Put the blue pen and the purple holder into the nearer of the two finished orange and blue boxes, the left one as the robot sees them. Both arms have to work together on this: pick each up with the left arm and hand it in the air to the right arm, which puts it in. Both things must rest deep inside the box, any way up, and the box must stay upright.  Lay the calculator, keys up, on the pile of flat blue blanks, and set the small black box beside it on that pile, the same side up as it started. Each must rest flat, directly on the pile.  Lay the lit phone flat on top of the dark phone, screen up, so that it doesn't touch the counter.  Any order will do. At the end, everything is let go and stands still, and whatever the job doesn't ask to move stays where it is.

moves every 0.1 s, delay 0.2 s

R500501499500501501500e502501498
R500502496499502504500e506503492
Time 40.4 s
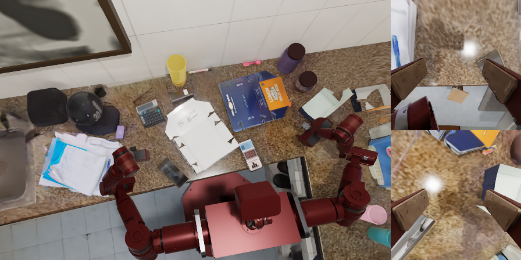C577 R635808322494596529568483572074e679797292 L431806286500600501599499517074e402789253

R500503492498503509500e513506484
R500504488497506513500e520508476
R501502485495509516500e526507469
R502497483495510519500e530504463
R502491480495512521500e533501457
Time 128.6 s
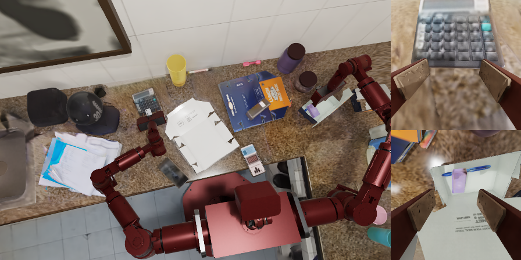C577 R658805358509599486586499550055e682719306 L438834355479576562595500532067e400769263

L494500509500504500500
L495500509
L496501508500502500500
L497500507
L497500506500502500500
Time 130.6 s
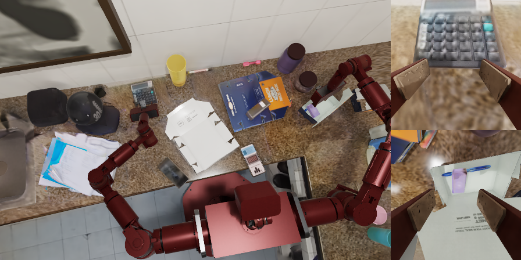C577 R658805358509599486586499550055e682719306 L432834366487576564598500521067e399766263

L499500502
L499500503
L499500502500501500500
L499500502
hold
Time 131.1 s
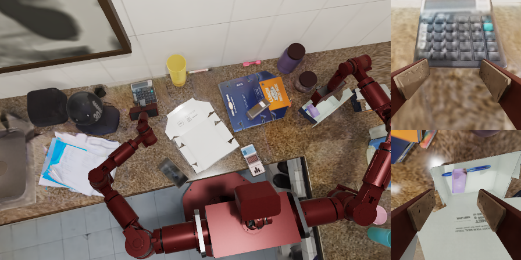C577 R658805358509599486586499550055e682719306 L431834367487576564598500519067e399766264

hold
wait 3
L498500506500501500500
L495500511500503500500
L495499512500503500500
L497499510
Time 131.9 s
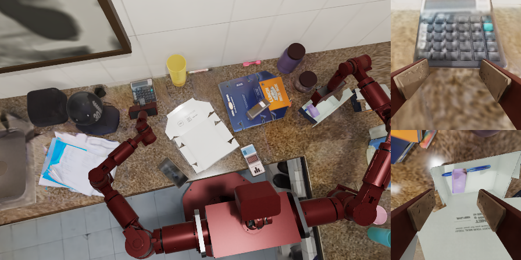C577 R658805358509599486586499550055e682719306 L430834369489576564598500517067e399765264

L499500505
hold
L504498496500493500494
L508497492500486500493
L507498494500489501500
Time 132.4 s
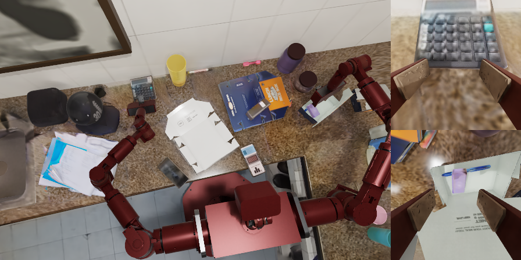C577 R658805358509599486586499550055e682719306 L429834372488576564598500518065e401765266

L507499499500488502500
L508498502501483502500
L506498502501490501500
L507499503502491501495
L505499504504485502495
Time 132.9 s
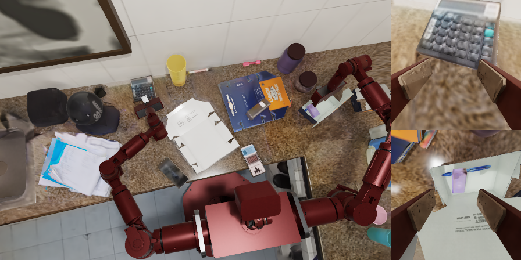C577 R658805358509599486586499550055e682719306 L434832371472575560591501542061e411766272

L505499502503491502500
L506499502503493501500
L504499504505488501500
L505499504504491501500
L506499503505492500500
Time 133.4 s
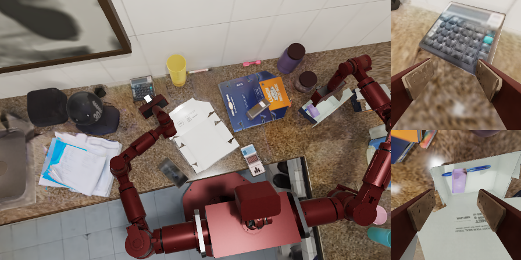C577 R658805358509599486586499550055e682719306 L435832373458571557580499560056e420768277

L504499503507490500500
L504499502506491500500
L504499502506492500495
L503499502507492500495
L504499502507493500500
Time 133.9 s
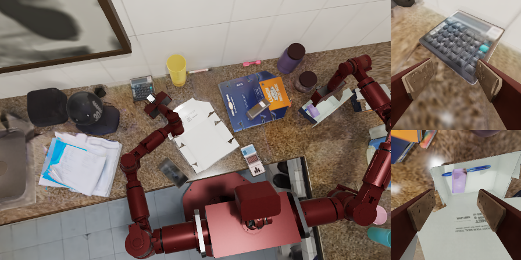C577 R658805358509599486586499550055e682719306 L437831374448565556568492573055e430771280

L503499501504495500500
L502499501504496499500
L502499501506495499500
L502499501507495499500
L502499501506495499500
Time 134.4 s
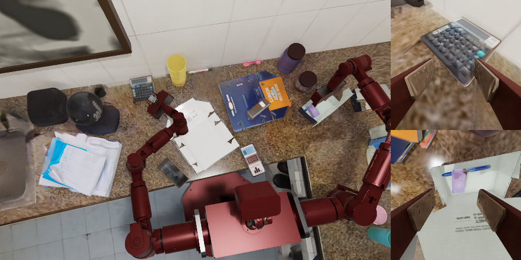C577 R658805358509599486586499550055e682719306 L439831375442559556558482579052e436773280

L501499501503497500500
L502499501504497499500
L502499500506496499500
L502499500506496499500
L502499501507496499500
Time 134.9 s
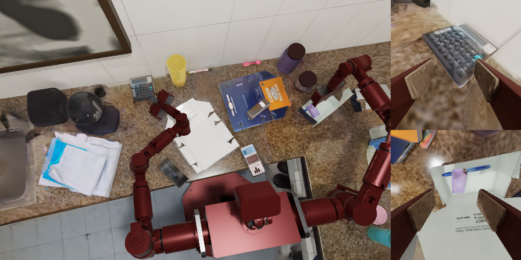C577 R658805358509599486586499550055e682719306 L439830376438555557551473581052e439775280

L502500501505497499500
L502500500505498499495
L502499500507497498495
L502499500508496498500
L502499500508496499500
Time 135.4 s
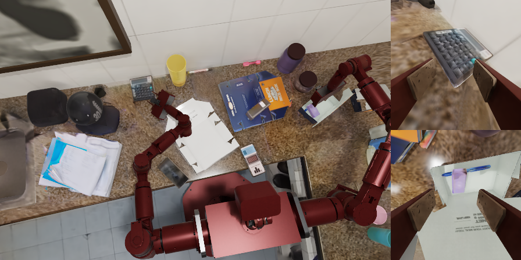C577 R658805358509599486586499550055e682719306 L440830376436549559545462581049e442777280

L501500500504498499500
L501500500
hold
hold
hold
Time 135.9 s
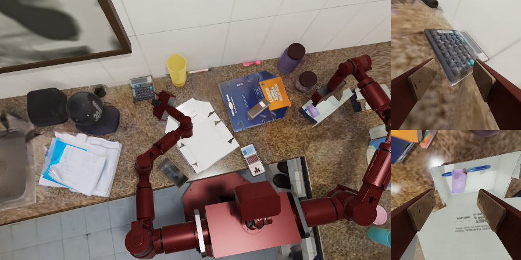C577 R658805358509599486586499550055e682719306 L441829376434546560541454579048e444778279

L499500501
hold
L499501501
L498501502
L498501502500500501500
L499501502
L499500503
L499500502
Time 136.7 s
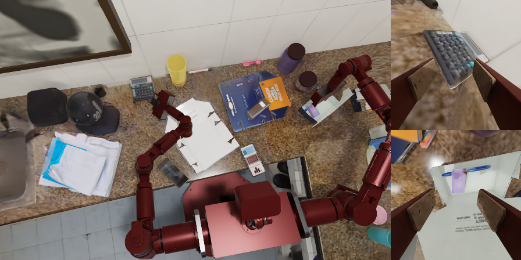C577 R658805358509599486586499550055e682719306 L440829377434545560540454579048e444778279

L499500502
L499502501
L500502500
L500502500
L500503501
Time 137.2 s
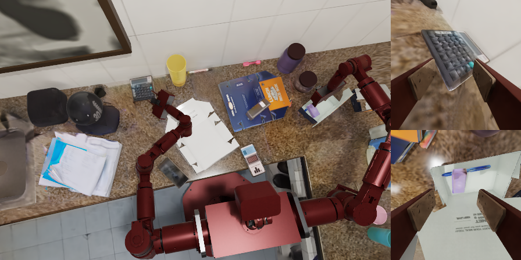C577 R658805358509599486586499550055e682719306 L440830377434545560541454579048e445779279

L500503501
L500502500
L500502500
L500500500
L500500500
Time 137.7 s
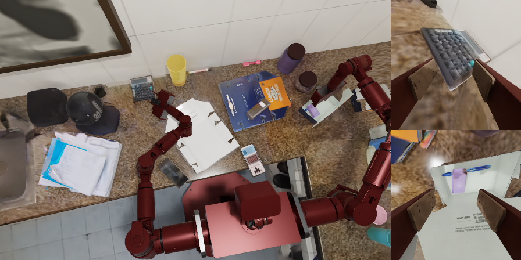C577 R658805358509599486586499550055e682719306 L440831378434545560541455579048e445779279

hold
hold
L500498500
L500495500
L500496500
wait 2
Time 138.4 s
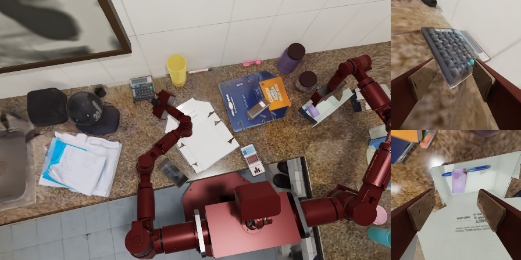C577 R658805358509599486586499550055e682719306 L440831377434545560541455579048e445779279

hold
L499500501
L499500502
hold
L500500501
L499500502
hold
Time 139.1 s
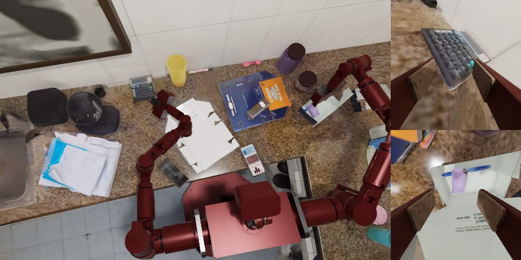C577 R658805358509599486586499550055e682719306 L440830378434545560541454579048e445779279

L500500501
L500500502
hold
hold
L500500502
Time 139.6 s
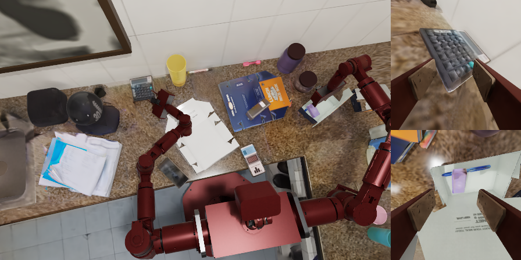C577 R658805358509599486586499550055e682719306 L439830378434545560541454579048e446779280

L500500502
hold
L500500501
L499500502
hold
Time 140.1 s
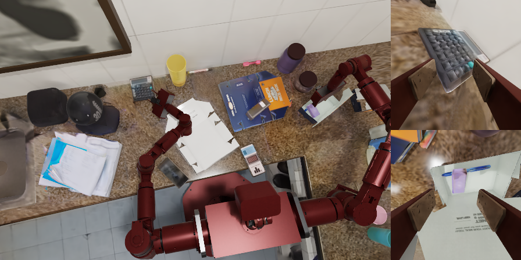C577 R658805358509599486586499550055e682719306 L439830379434545560541454579048e446778280

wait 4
L500499501
L501498503499501500500
L501497503497501500500
L501496502498501501500
L501496502498501501500
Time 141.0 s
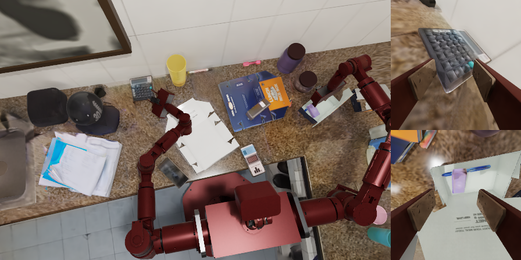C577 R658805358509599486586499550055e682719306 L439831379434546559541457580048e447778280

L501495503497502501500
L501495503498502502500
L501495502498502502500
L501497502
L500498502
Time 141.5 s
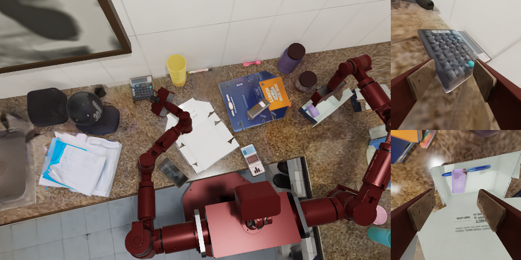C577 R658805358509599486586499550055e682719306 L439829379434548558544463582049e447776281

L501498502
L501498502
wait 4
L501498502499501501500
L501496502498501502500
L502492502495504506500
L503488503491507509500
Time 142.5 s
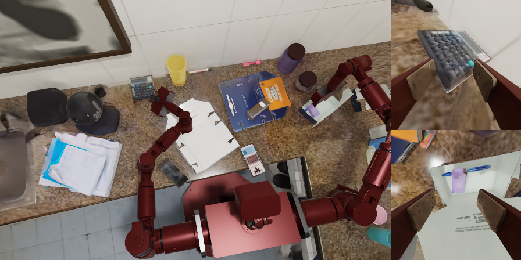C577 R658805358509599486586499550055e682719306 L439828379434549557545465582049e447775281

L503489503491508510500
L503491503492508511500
L502495503496504506500
L501498502
hold
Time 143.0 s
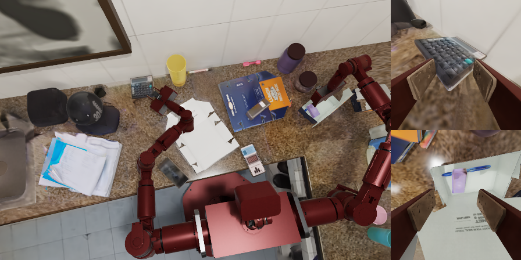C577 R658805358509599486586499550055e682719306 L441824380433546558559486580049e448773282

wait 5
L502496502496504505500
L503493503492508510500
L502493503491508511500
L502494503492508511500
L503495503492508510500
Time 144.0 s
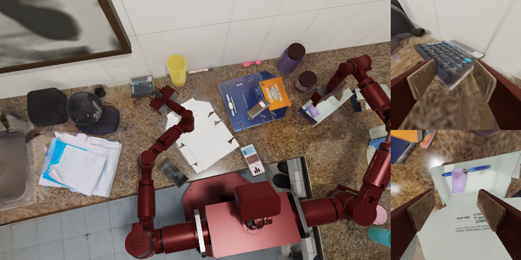C577 R658805358509599486586499550055e682719306 L441822381432544559565499576049e449771283

L502495503491508510500
L501497503495504506500
hold
hold
hold
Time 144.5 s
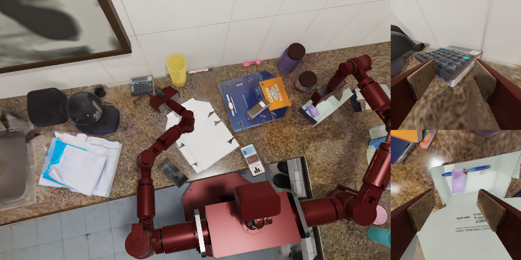C577 R658805358509599486586499550055e682719306 L442820382432541561572519567049e449769283

hold
L501498501497504504500
L502496502493508509500
L501495503491509511495
L501496503491508511495
L501497503492508510500
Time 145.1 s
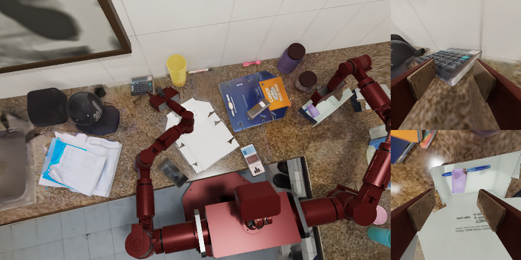C577 R658805358509599486586499550055e682719306 L442818382433539563574531560048e447769284

L501497503492509510500
L501498502495505505500
hold
hold
hold
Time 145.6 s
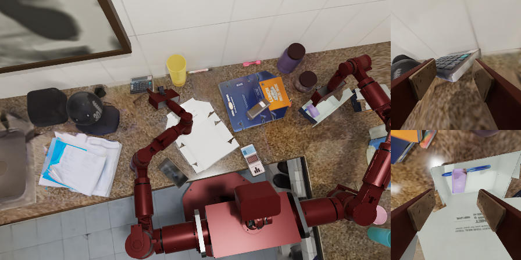C577 R658805358509599486586499550055e682719306 L443817383435537566574549545047e445766284

hold
L500499502497505505500
L500498502493509509500
L500498502493510510495
L500498502493510510505
L500498502493510510500
L499498502493511510500
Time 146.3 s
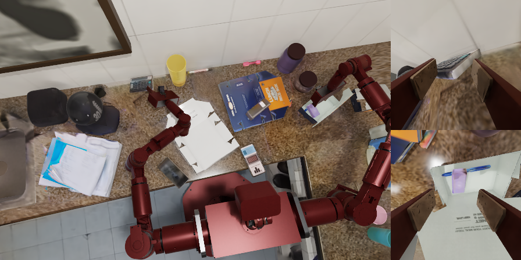C577 R658805358509599486586499550055e682719306 L443815384438535571572562532045e441764284

L499499501496506505500
hold
hold
hold
L500502498505496495514
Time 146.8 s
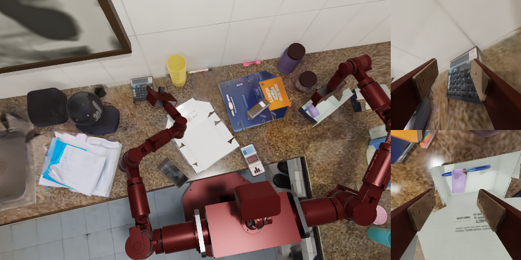C577 R658805358509599486586499550055e682719306 L442816384443535574567572518043e436762284

L499504497509493489500
L500506497509492488493
L499506496509491489490
L499506496509492489500
L500506497509492488500
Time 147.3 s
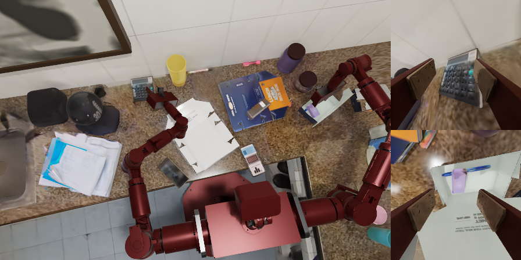C577 R658805358509599486586499550055e682719306 L442817383441535573575558533049e438765284

L499506496509492488500
L500505496509492488500
L499505497509491488500
L500506497509491489500
L500506496509492489500
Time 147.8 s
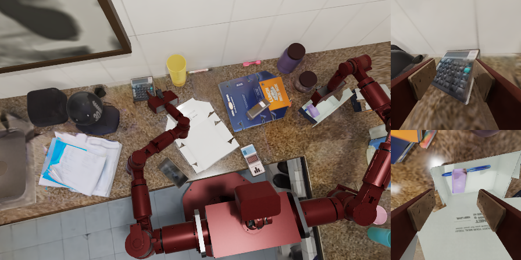C577 R658805358509599486586499550055e682719306 L442820381438536569578532554048e440770282

L500506496510492488500
L499506496510492488500
L499506496509492489500
L499503498505495494500
L500503498504496494500
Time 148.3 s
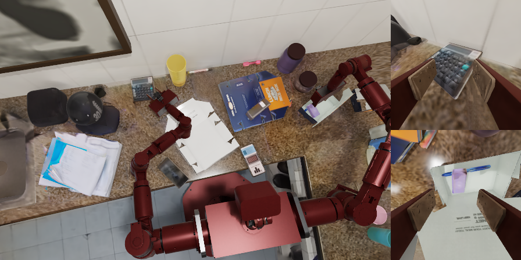C577 R658805358509599486586499550055e682719306 L441823379435538566572502569048e442774281

L500504498506494492500
L500503498506495493500
L500503498505496494500
L499503498505495494500
L500503498505496494500
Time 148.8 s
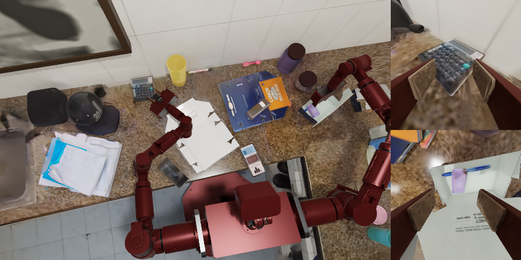C577 R658805358509599486586499550055e682719306 L441825378434540564564485575048e443776281

L500503498504497495500
L499503498503496495500
L499502499503496495500
L499502499504497496500
L500503499504497496500
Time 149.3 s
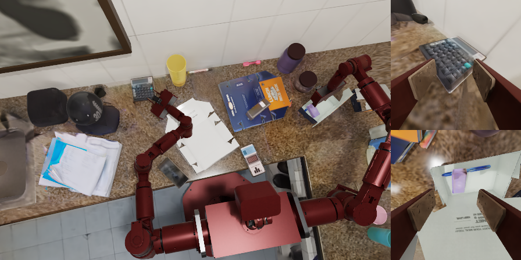C577 R658805358509599486586499550055e682719306 L441826377434542562556473578048e443777280

L500502499503497496500
L500501499502498497500
L500502499502498497500
L500502499503497496500
L500502498504497495500
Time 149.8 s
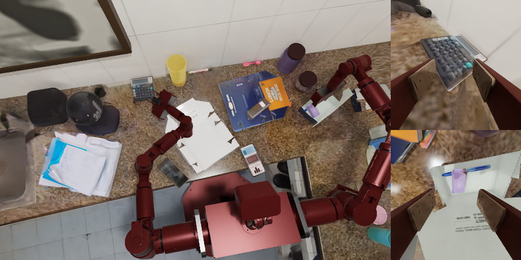C577 R658805358509599486586499550055e682719306 L441827377434543561550464579048e444778280

L500502498504497495500
L499502499503497496500
L499502499502498497500
hold
hold
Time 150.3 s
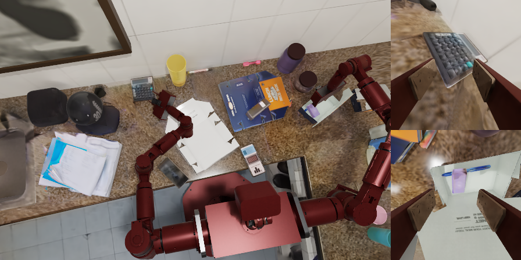C577 R658805358509599486586499550055e682719306 L441828376434545561542455579048e443779279

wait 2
L499501500
L499501501
L499502501
L499503500
L499502500
L499502501
L499502501
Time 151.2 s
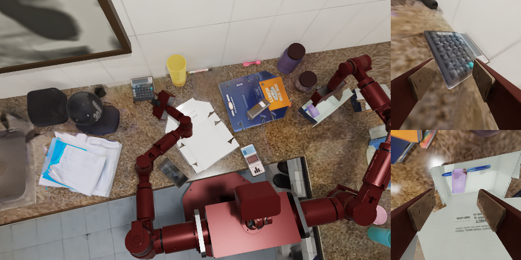C577 R658805358509599486586499550055e682719306 L440829376434545560541454579048e443779279

L499502501
L499502500
L500502500
L500503500
L500503500
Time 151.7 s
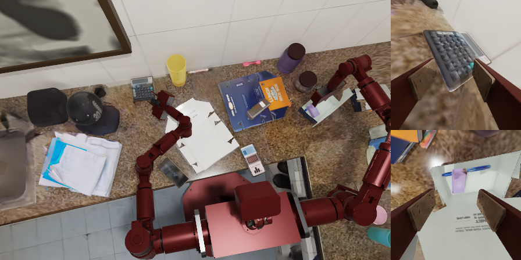C577 R658805358509599486586499550055e682719306 L439830376434545560541454579048e443780279

L500502500
L500502500
L500503500
L500503500
L500500500
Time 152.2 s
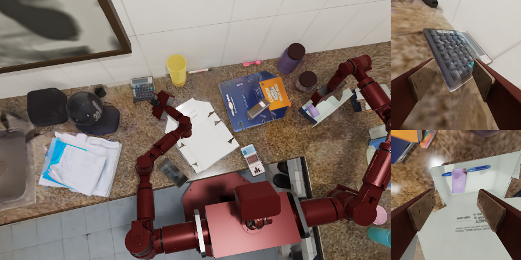C577 R658805358509599486586499550055e682719306 L439831377434545560541454579048e444780279

hold
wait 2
L500499500
L500497500
hold
hold
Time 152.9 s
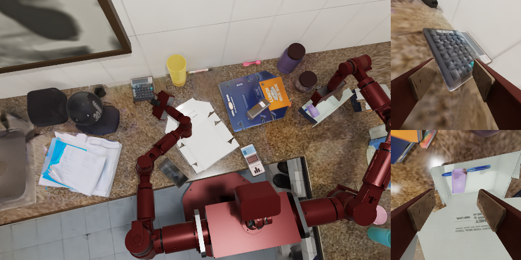C577 R658805358509599486586499550055e682719306 L440831377434545560541454579047e444780279

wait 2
L499500501
L499500502
L500500502
L500500502
L500500502
L499500502
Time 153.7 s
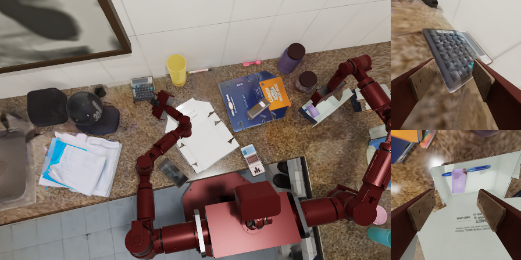C577 R658805358509599486586499550055e682719306 L439831377434545560541455579047e444780279

L499500502
hold
L500500502
hold
hold
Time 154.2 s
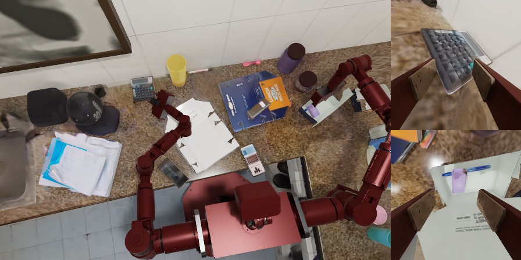C577 R658805358509599486586499550055e682719306 L439831378434545560541455579047e445780279

L500500501
L500500502
L500500502
L500500502
hold
